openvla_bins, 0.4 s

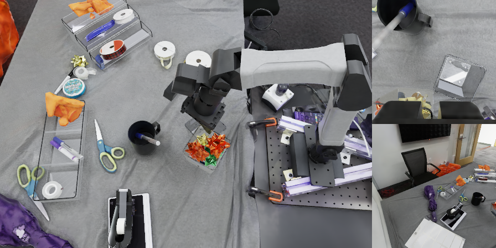R 65 19 786, -20 44 88, 51 -72 48, 1. Camera 886, 1 -45 -89

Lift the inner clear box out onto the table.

122 164 119 128 114 101 0
